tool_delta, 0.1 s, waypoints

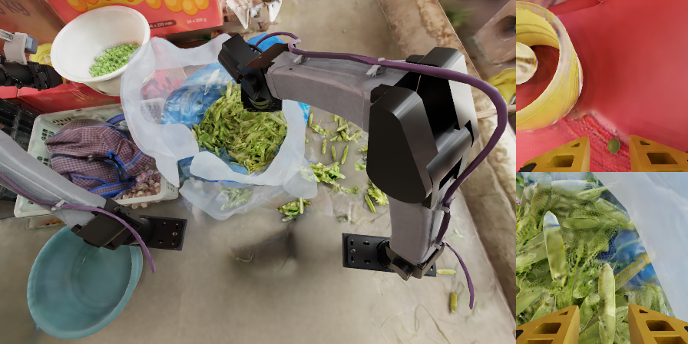R -10 497 358, 2 89 46, 100 -1 -3, 28. L -639 473 460, 13 74 66, 98 1 -20, 21. Camera 737, -5 96 29, 100 5 0

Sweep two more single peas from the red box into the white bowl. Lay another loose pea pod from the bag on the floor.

R490502513500499500499 L485506517499499499498
